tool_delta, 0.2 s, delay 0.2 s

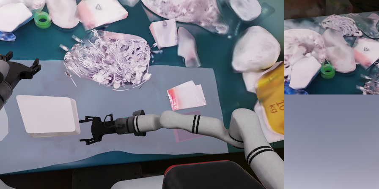R 34 833 86, -81 58 -7, 10 2 -99, 63. L -153 633 254, 14 60 79, 98 0 -18, 64. Camera 858, 28 92 27, 96 -29 0

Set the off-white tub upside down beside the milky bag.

R506502453499500502501
